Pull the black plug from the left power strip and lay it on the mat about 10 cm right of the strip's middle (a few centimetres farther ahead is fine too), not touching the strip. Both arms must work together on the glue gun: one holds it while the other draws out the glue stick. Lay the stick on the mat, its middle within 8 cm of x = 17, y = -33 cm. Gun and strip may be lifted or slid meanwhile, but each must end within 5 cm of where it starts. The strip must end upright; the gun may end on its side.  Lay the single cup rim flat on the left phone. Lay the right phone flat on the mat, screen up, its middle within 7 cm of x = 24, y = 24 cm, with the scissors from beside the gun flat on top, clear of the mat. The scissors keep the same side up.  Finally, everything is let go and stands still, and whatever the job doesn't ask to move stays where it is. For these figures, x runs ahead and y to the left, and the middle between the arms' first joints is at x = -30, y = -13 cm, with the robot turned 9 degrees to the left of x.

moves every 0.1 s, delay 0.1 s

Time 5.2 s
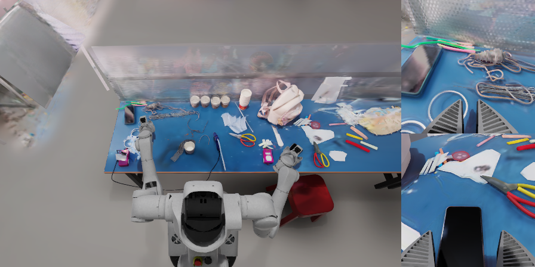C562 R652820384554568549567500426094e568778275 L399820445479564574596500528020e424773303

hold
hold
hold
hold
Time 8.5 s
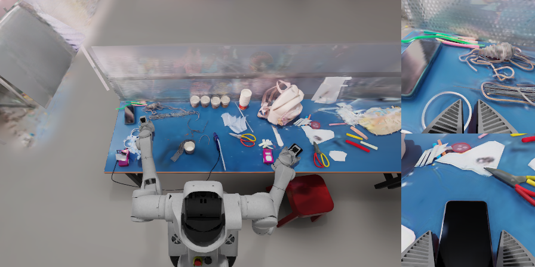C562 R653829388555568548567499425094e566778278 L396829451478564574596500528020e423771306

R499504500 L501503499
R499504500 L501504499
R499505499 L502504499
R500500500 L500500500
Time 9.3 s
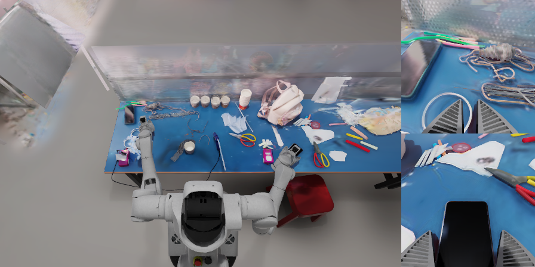C562 R653829388555568548567499425095e566778278 L396829451478564574596500528020e423771306

R499503500 L501503500
R499503500 L501502500
R499502500 L501502500
R499502500 L501502499
R499502500 L501502499
R499502500 L501502499
R499502500
R499502500
R499502500
R499502500501500500495 L500502500500500500495
R499502500501500500495 L500502500500500500495
R499503500500500500490 L500501499500500500491
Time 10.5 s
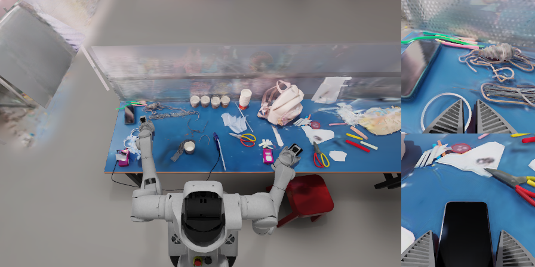C562 R654829388555568549567499425089e566778278 L396829451479563574596500528015e423771307

R499502500500500500490 L499501498500500500492
R499502500500500500490 L499501498500499500494
R499502499500500500490 L499501499500499500495
R499502499500500500490
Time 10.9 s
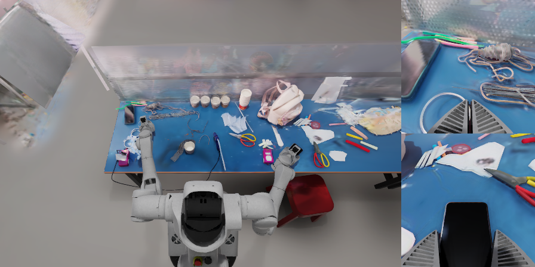C562 R654829388555567549566500425076e566778278 L396829451479563574596500528001e423771306

R498502499500500500490
R498502499499500500495
R498502499499500500495
R498502499500500500495 L499501499500500500505
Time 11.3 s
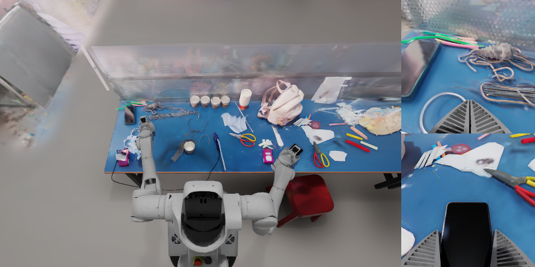C562 R654829388556567549566499425075e566778278 L396829451479563574596500528000e423771306

R498502499500499500505
R498502500 L498490500
R499502500 L497479501
R499502500 L487479507
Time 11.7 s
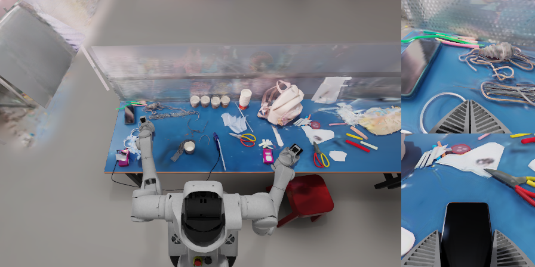C562 R654829388555567549566500425075e566778278 L396827450479564574596500528000e422771307

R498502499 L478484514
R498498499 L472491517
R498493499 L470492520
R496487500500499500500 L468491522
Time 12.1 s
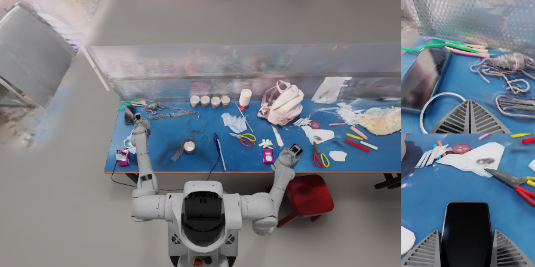C562 R653829387555568548567499426075e566778277 L386825455478565573596501528000e417766312

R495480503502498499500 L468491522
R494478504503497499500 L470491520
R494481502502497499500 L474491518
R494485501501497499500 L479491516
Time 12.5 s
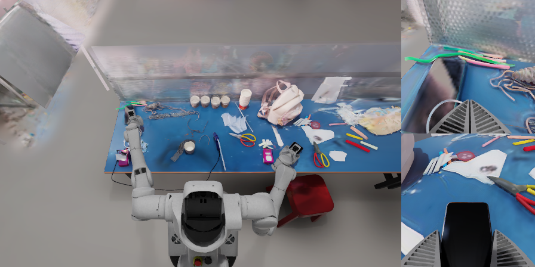C562 R651822388554567551569500428075e566778277 L375825460478565573596501528000e411761318

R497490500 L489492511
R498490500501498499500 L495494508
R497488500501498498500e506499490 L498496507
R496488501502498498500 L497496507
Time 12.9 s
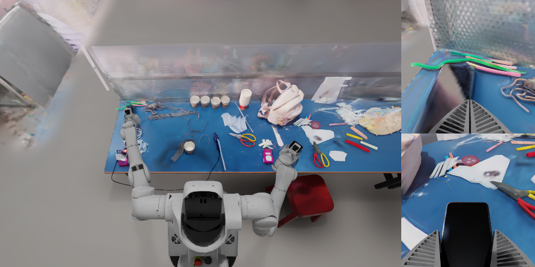C562 R649818389553566553571499430075e567778276 L370824463478564573596500529000e409757321

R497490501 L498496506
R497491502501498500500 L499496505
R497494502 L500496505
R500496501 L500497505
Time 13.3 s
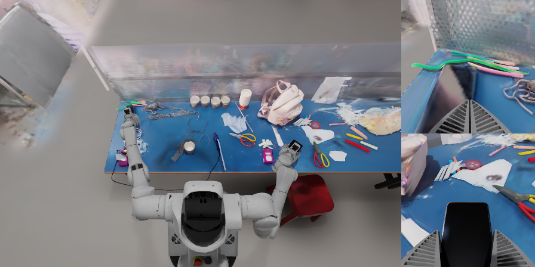C562 R648816388553565555573499431075e568778274 L369825464478564573596500529000e408756321

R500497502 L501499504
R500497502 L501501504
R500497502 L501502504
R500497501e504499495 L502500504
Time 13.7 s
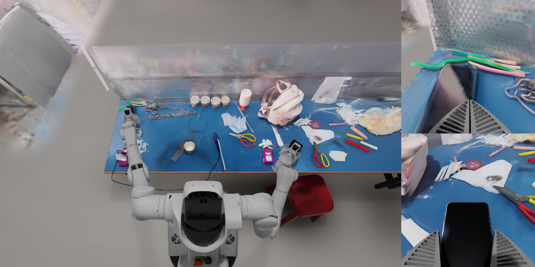C562 R648815389553565555573499431075e569778274 L369826464478564574596500529000e408756322

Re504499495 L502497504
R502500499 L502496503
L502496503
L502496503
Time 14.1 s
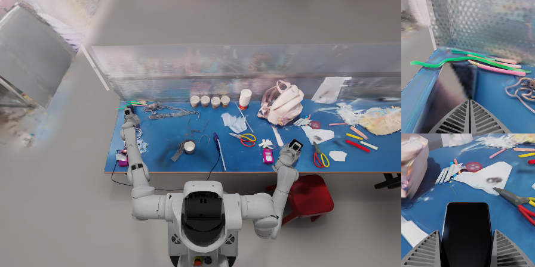C562 R648814389553564556573499432075e570778273 L369827464478564574596500529000e408756322

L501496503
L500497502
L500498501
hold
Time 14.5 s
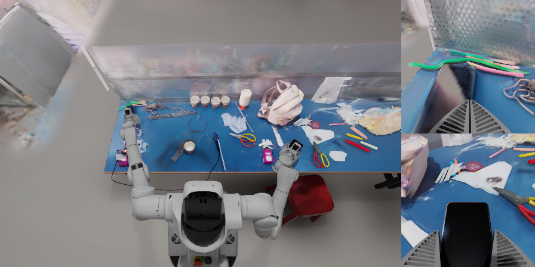C562 R648814389553564556573499432075e570778273 L370826465479564574596500528000e408756322

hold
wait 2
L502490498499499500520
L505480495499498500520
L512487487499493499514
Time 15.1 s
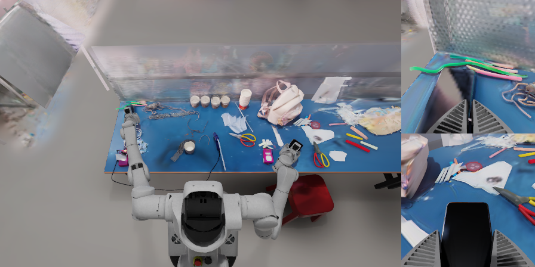C562 R648815389553564556573499432075e570778273 L370821465477563574596500529017e410758321

L517499482499489499500
L522506484499491498500
L519506487499493498500
L512506488499493499500
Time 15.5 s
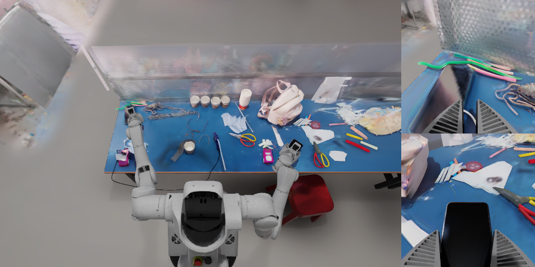C562 R648815389553564556573499432075e570778273 L376819460468564570591500541018e418763320

L511506490499494499500
L510505491499495499500
L507505492499496499500
L506505493499497499500
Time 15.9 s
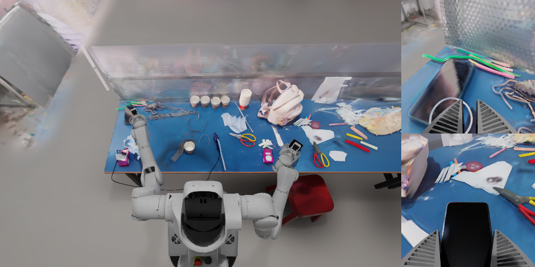C562 R648815389553564556573499432075e570778273 L379820457464564568588499547018e425766319

L504505492499497500500
L504505492499496500500
L504505493499496499500
L503503496
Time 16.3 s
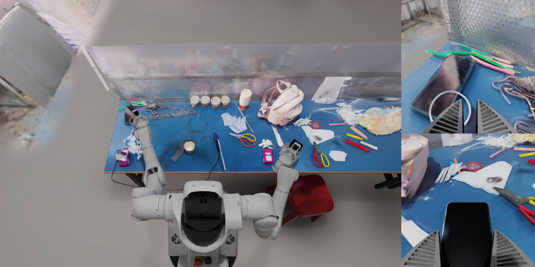C562 R648815389553564556573499432075e570778273 L381821455461564566586500551018e428767319

L501501498
L499501498
L498501498
L498501498
L499501498
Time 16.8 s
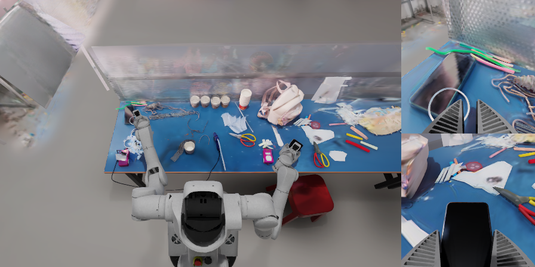C562 R648815389553564556573499432075e570778273 L382821455461565566586499552018e429767319

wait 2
L499503500
L499505502
L498505503
L496503505
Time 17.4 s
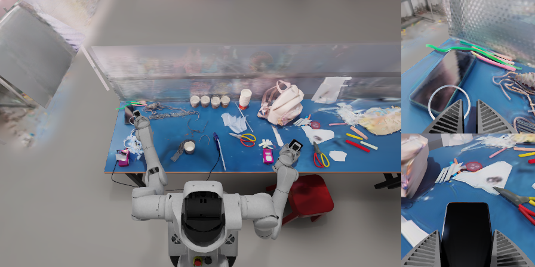C562 R648815389553564556573499432075e570778273 L381823455461565565586499552018e429767319

L496503505
L497503505
L497503505
L497503505
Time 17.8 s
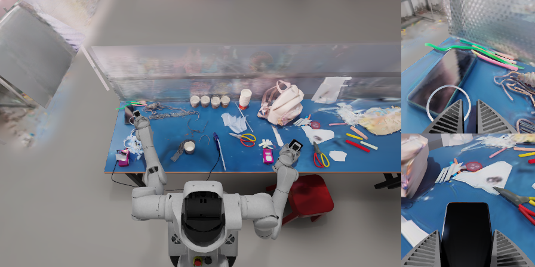C562 R648815389553564556573499432075e570778273 L381825456461565565585500552018e428766320

L497502505
L497503504
L497503505
L497503505
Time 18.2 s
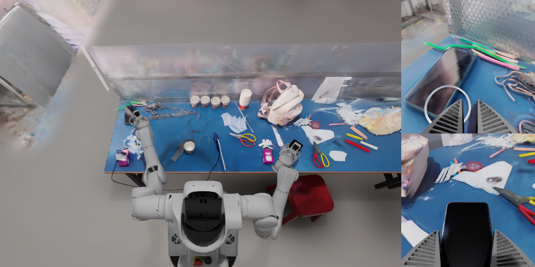C562 R648815389553564556573499432075e570778273 L380827457461565565585500552018e427765321

L496502505
L496503505
L497503505
L497502505501500501500
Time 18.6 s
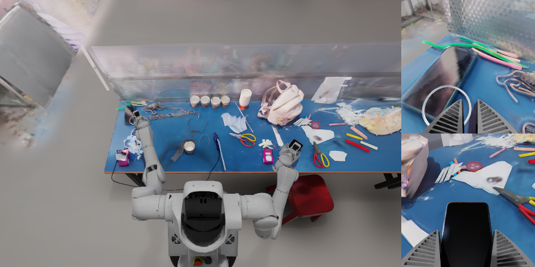C562 R648815389553564556573499432075e570778273 L379829458461565565585500552018e427765322

L498501503
L499501502
hold
L499501501
